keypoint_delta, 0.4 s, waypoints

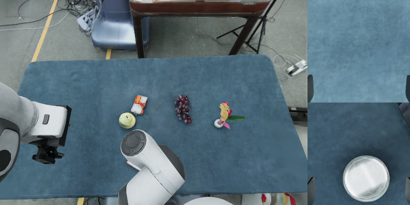R 23 750 48, 23 97 -12, -46 1 -89, 85. L -277 530 114, 2 100 0, 1 0 -100, 85. Camera 851, -1 91 40, 100 1 0

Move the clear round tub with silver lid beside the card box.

R490514500500501499499500499
